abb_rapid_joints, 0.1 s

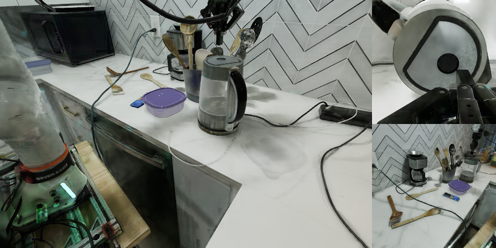R joints -7 0 -15 -94 1 96 -34, -208 -529 289, -1 0 -100, 98 20 -1, 0. Camera -599 -59 403, 63 -53 -57, -66 -75 -2
MoveAbsJ [-7.1,0.4,-14.8,-94.0,1.4,95.8,-33.9], vmax, fine, tool0;
g_MoveTo 0.0;

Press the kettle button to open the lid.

MoveAbsJ [-7.6,0.3,-15.2,-95.6,1.7,97.2,-35.1], vmax, fine, tool0;
